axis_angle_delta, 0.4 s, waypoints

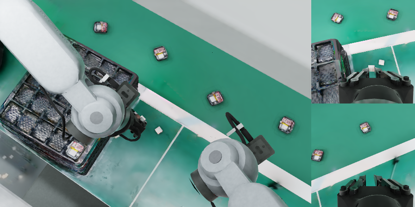R 407 -316 110, 34 -13 -93, -37 -93 0, 22. L 363 -46 106, 35 -5 -93, -17 -98 -1, 15. Camera 165 -222 973, 28 18 -94, 55 -84 0

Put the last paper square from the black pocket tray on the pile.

right position: 0.0 0.0 0.0; gripper: 2.3
left position: -0.2 -2.4 -5.1; rotation: -0.02 0.01 -1.00 10.5; gripper: 1.3
